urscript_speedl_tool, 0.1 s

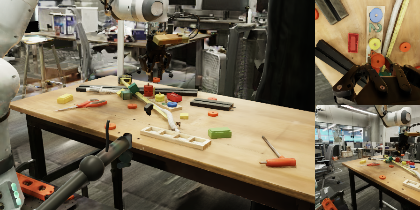R -6 340 1411, 0 100 2, -82 1 -57, 35. Camera 437, 0 30 95, 100 0 0

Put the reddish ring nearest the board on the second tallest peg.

speedl(in_tool([-0.007, 0.004, 0.038, 0.00, 0.00, 0.00]), a=5)
rq_move(217)
